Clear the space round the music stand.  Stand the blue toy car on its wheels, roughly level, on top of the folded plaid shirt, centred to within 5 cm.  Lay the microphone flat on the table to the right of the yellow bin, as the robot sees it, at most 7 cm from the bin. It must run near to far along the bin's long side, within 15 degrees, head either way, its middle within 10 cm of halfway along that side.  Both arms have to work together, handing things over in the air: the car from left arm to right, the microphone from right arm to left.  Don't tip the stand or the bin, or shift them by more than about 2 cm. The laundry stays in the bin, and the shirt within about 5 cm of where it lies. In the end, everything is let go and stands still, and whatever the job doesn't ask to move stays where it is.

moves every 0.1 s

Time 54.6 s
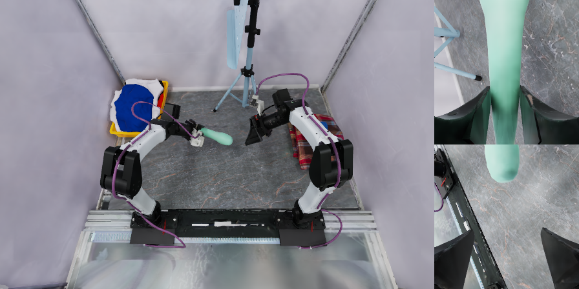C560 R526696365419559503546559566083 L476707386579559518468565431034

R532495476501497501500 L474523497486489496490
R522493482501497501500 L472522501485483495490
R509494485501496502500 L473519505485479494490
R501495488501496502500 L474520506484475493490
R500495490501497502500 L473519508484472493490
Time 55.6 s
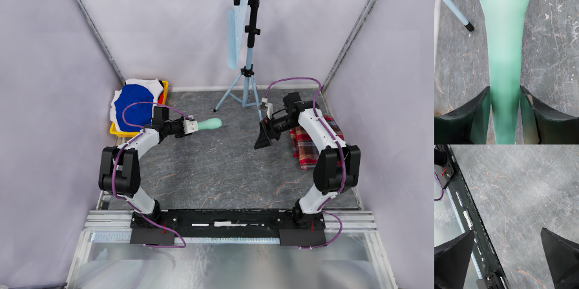C560 R533694361419558502544558569083 L462712396570556544515549414034

L467518518486466495490
L467520518486466495490
L466523519485466495490
L466522521486466495490
L466517524487465495490
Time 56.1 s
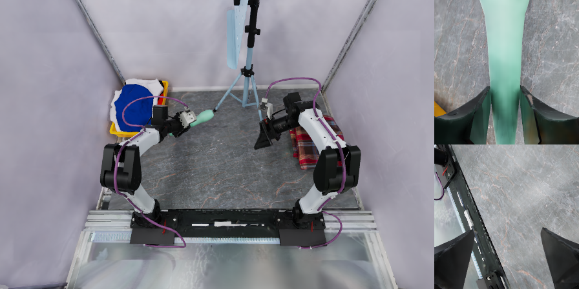C560 R533694360419558502543558569083 L455716400558560555542536417034

L466510528490465495490
L466505531492465495490
L465506530492465495490
L465508529491464496490
L465510527491464496490
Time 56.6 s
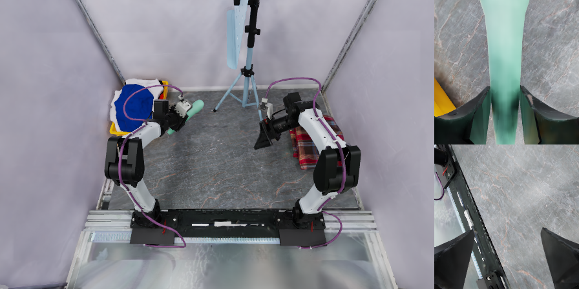C560 R533694360419558502543558569083 L448718411539564566572524435033

L466511524490464496490
L468513520489465496490
L469515518488464496490
L470518515488464497490
L472521512488464497490
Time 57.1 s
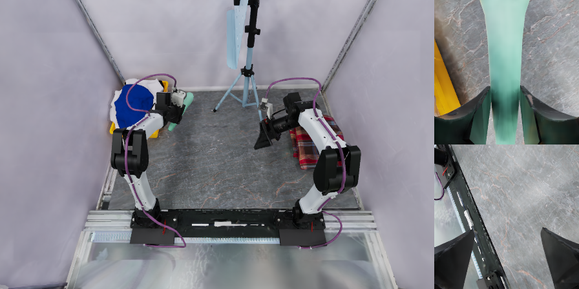C560 R533694360419558502543558569083 L443719419521569569589515458033

L472527507489466497490
L471529503490469498490
L472528500491473498490
L475522500493479499490
L479517501496484501490
